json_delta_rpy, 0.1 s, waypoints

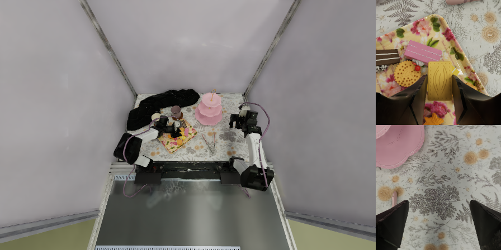R 286 -339 189, 76 1 -65, 2 -100 0, 86. L 258 76 84, 16 -85 -50, -98 -21 6, 33. Camera -168 3 961, 49 2 -87, 0 -100 -2

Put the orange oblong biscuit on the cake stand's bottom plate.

{"right": {"position": {"x": 0.9, "y": -2.7, "z": 2.1}, "rotation": {"roll": -0.4, "pitch": 0.0, "yaw": -1.0}}, "left": {"position": {"x": 82.3, "y": -53.2, "z": 8.4}, "rotation": {"roll": -2.3, "pitch": -2.8, "yaw": 15.0}, "grip": 0.30}}
